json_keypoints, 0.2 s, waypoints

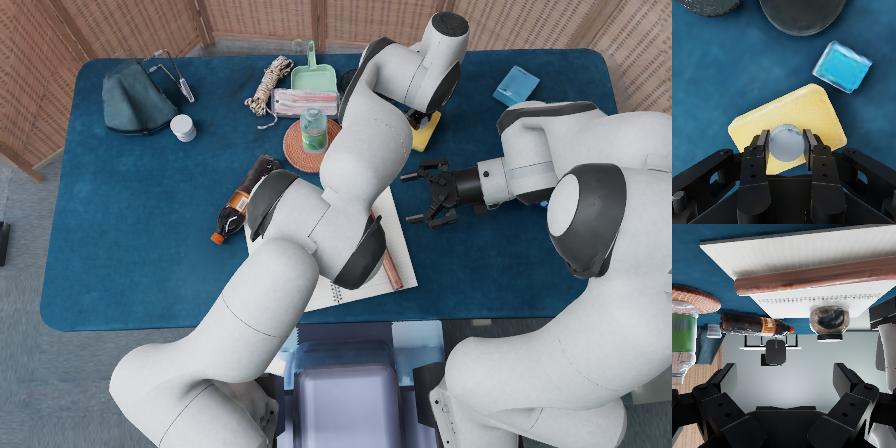R 401 -136 133, -3 94 -34, -100 -3 0, 85. L 635 -208 57, -1 0 -100, 58 -82 -1, 30. Camera 19 35 1126, 32 -2 -95, -6 -100 0
{"right": {"points": [403.8, -249.3, 174.2, 453.1, -135.0, 133.4, 348.2, -137.9, 133.5]}, "left": {"points": [636.1, -207.5, 177.3, 649.1, -228.1, 57.2, 620.2, -187.2, 57.5]}}

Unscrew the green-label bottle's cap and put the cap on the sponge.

{"right": {"points": [404.9, -248.6, 173.3, 453.8, -134.3, 132.4, 349.1, -137.4, 132.6]}, "left": {"points": [635.7, -206.9, 170.3, 640.5, -214.9, 50.2, 628.7, -198.4, 50.4]}}
